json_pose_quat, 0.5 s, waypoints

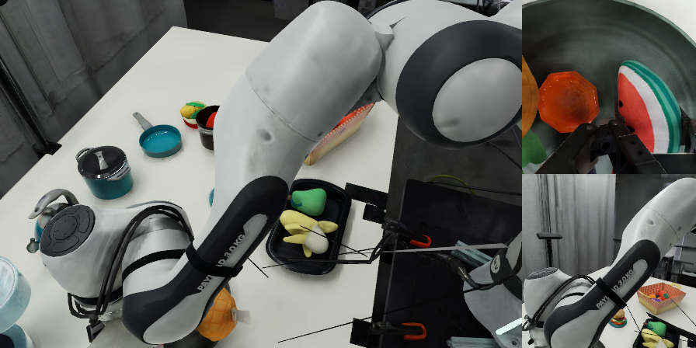R 614 282 27, -3 0 -100, 65 76 -2, 47. Camera 327 428 736, 23 -62 -75, -94 -35 0
{"arm": {"position": [0.614, 0.282, 0.027], "rotation": [0.015, -0.348, -0.937, 0.004], "gripper": 0.047}}

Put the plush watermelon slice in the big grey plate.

{"arm": {"position": [0.619, 0.284, 0.020], "rotation": [0.001, -0.340, -0.940, 0.002], "gripper": 0.007}}
